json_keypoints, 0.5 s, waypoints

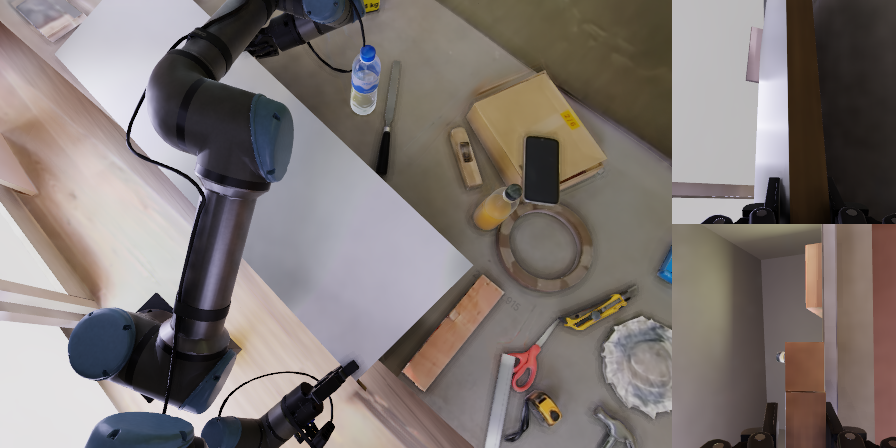R 255 -43 7, 93 -18 32, 33 -1 -94, 30. L 600 639 96, -71 60 -37, 45 -2 -89, 30. Camera 244 -3 981, 22 19 -96, 67 -75 0
{"right": {"points": [143.3, -21.1, -31.5, 246.3, -42.9, 31.3, 262.9, -43.6, -16.4]}, "left": {"points": [684.6, 567.2, 140.2, 610.7, 638.7, 73.5, 588.4, 639.9, 118.1]}}

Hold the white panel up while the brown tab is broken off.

{"right": {"points": [131.1, -36.5, -36.5, 233.0, -64.5, 29.9, 252.7, -64.5, -35.2]}, "left": {"points": [684.1, 565.7, 147.2, 604.4, 638.5, 94.0, 595.5, 639.1, 111.9]}}
